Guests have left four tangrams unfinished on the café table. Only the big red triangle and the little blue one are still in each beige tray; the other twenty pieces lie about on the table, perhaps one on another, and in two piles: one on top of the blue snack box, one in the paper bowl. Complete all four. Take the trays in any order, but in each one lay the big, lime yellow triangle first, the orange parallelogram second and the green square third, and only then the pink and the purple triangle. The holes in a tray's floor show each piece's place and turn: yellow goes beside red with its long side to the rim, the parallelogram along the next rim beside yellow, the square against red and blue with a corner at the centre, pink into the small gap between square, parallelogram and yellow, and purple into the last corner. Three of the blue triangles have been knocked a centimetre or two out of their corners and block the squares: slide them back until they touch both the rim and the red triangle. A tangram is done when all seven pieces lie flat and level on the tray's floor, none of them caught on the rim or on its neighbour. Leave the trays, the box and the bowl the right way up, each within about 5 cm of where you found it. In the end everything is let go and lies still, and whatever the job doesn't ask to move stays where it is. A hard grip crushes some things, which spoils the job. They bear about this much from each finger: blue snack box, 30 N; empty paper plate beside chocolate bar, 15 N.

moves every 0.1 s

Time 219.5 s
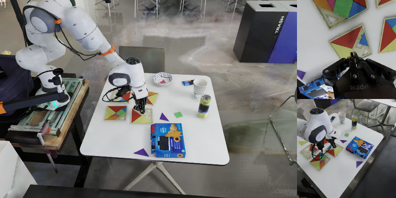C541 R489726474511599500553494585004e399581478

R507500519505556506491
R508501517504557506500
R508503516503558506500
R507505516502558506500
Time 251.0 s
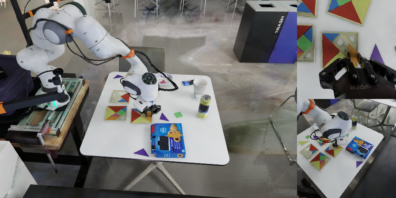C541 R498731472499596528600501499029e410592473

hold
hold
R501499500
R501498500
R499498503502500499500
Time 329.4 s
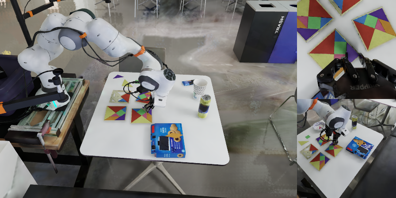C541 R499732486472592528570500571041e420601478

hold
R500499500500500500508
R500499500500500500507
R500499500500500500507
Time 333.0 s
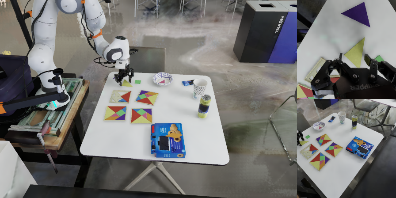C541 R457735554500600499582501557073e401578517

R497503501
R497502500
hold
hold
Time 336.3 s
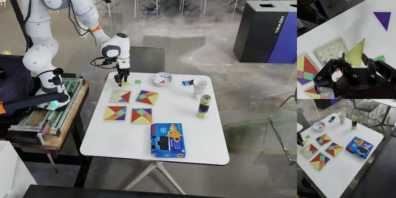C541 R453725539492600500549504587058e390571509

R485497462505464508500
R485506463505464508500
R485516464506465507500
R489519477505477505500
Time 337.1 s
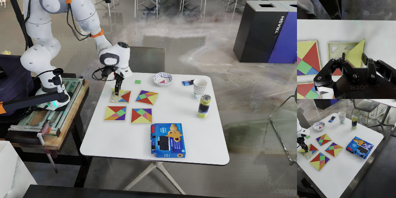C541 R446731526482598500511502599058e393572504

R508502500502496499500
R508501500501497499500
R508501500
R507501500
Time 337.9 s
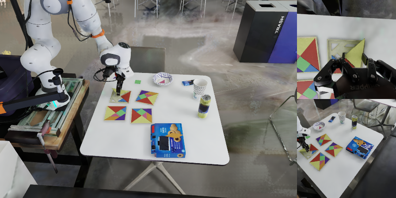C541 R448731526483598501508501600058e394573503

hold
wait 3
R499501501
R499502501
R500502501
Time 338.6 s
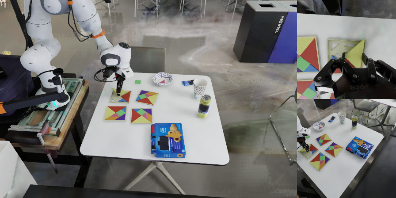C541 R448731526482598501507501600058e395573503

R501502502
R503502502
R505502503
R507502503
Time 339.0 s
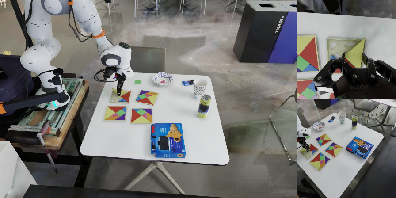C541 R449732526483598501507500600058e396573503

R508502504
R507502504
R506502504
R503501503
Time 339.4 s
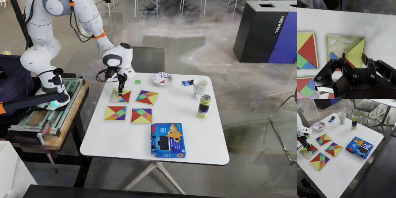C541 R452732527483599501506500600058e397574503

R501501503
R500500502
R499500502
R499500502
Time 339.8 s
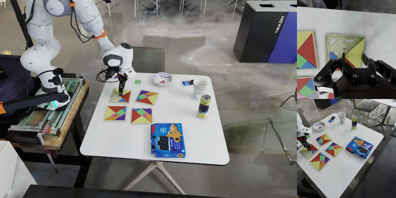C541 R452732527483599501507500600058e397574503

R499500502
hold
hold
hold
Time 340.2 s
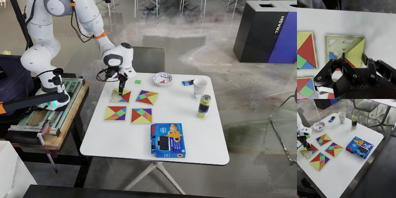C541 R452732528483599501508500600058e398574503

hold
hold
hold
hold
R499500500501500500507
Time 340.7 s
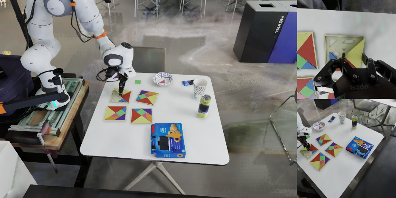C541 R452732528483598501508501600058e398574503

R499500500501500500507
R499500500501500500507
hold
hold
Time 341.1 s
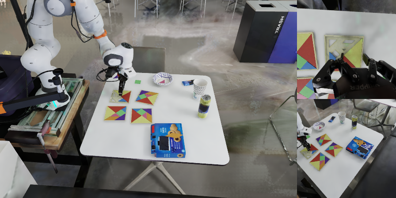C541 R452732528482598501508501600065e398575503

hold
hold
hold
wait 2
R500493500501497499460
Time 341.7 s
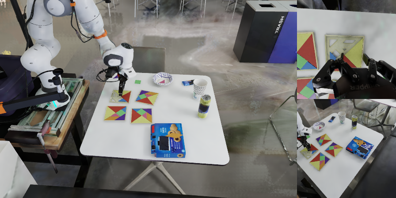C541 R452732527482598501508500600064e397574503

R501487499501495498460
R501484490502482495460
R499482481503470492460
R497485471503458489460
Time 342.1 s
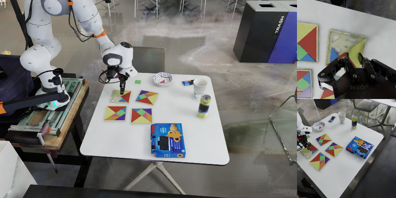C541 R453730526485599502488496599031e395573502

R495489464502450487464
R493500465501452487473
R492509470499456488482
R493514482499471491491
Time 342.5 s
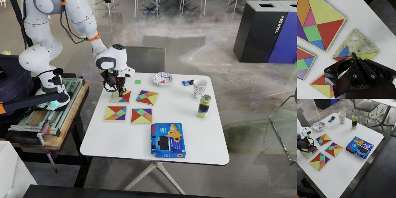C541 R452731515496600500445498583000e392571499

R496515491500483494500
R499511499500491497500
R502507503500494498500
R503503504500495498500
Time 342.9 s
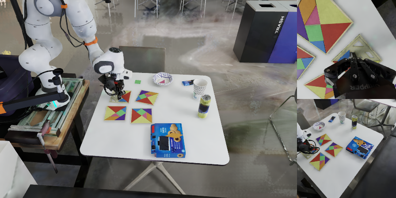C541 R450734514497600499437499578000e394573498

R505501504500496497500
R505500502500497497500
R505500502500498497500
R503500502
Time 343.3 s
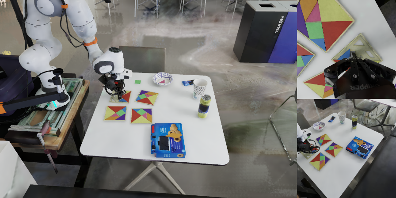C541 R451734514499600499435500576000e394573498

R501500502
hold
hold
hold
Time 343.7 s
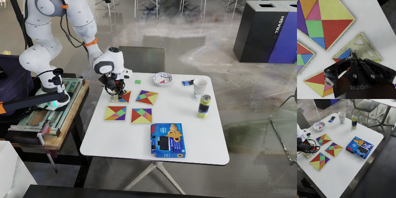C541 R451734514500600500434501575000e394573498

hold
hold
R499500500500500500527
R499500500500500500527
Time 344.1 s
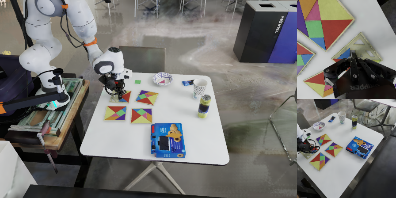C541 R451734514500600500435501576007e394573498

R499500500500500500525
R500500499500500500516
R500500499500500500507
hold
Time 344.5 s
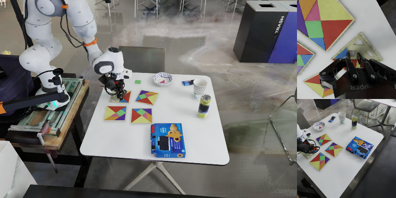C541 R451734514500600500435500576027e394573498

hold
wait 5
R500500500500500500505
R500500500500500500505
R500500500500500500509
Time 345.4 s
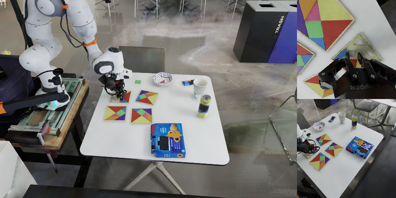C541 R451734514500600500435500576032e394573498

R500500500500500500505
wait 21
R501498500
R501496500
R502488500
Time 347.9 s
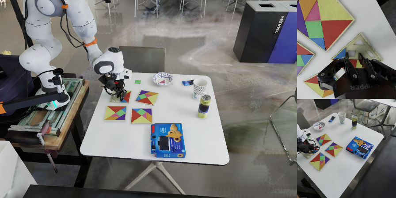C541 R451734514500600500435500576037e394573498

R502479500
R510466490500503501516
R515455478499506501516
R527454461498511501514
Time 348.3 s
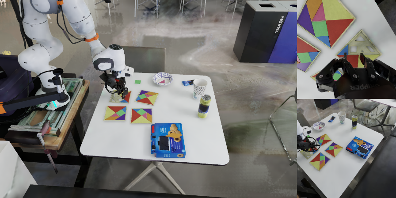C541 R455727512501600501439500579050e389570499

R538456449498515501505
R547467443499518502500
R552478442501519502500
R556489442502521503500
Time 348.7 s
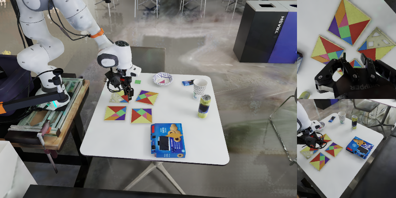C541 R468716494503600498454504589053e385569497

R558498443503522503500
R560504444503523503500
R562508443503523503500
R563509443503523504500
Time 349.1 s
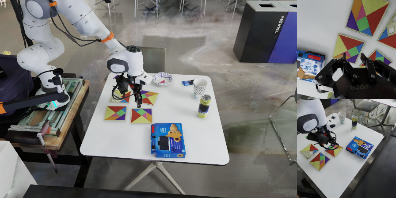C541 R484714475503600498476503597053e393574489

R564508442502523504500
R565507442502522503500
R566507442502522503500
R566508442502522503500
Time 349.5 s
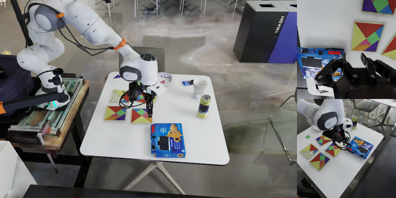C541 R501714456503600498499502600053e403583480

R566509442502523503500
R567512443502523503500
R568515444503523502500
R562521452503520502500
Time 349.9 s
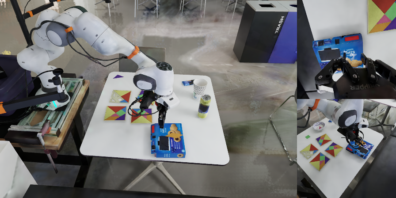C541 R517715437502600497522503598053e414597473

R556526460504518502500
R541528477504512502500
R529527490504507501500
R519519500503503501500
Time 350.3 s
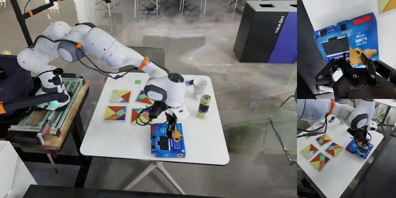C541 R527722427501600497533502595053e422612469

R512510505503501502500
R507503506503501502500
R505500506503501502500
R503500505503501502500
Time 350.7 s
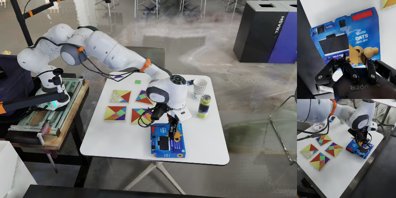C541 R529724427501600498533502594053e423616469

R502501506503501502500
R502502505
R502503504
R501502502
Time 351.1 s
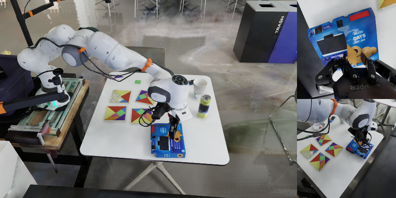C541 R530724429500600500534501594053e424617469

hold
hold
hold
hold
hold
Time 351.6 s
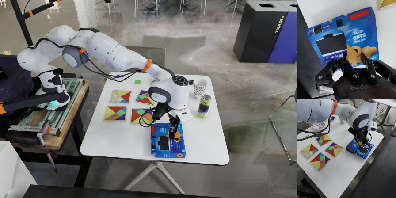C541 R530724429500600500534500594053e424618469

hold
R499499498500494500500
R500499497500489500500
R500499497500490500500
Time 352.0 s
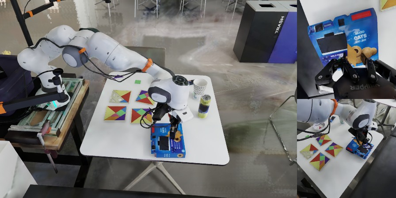C541 R530724429500600500528500596053e424618469

R500499497500494500500
R500500497
R500501498
R500501498
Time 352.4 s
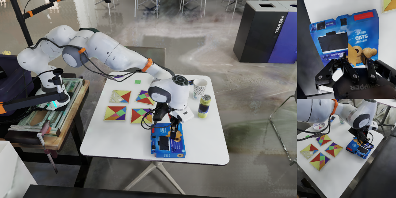C541 R530724428499600500524500597053e424618469

R500501498
hold
hold
hold
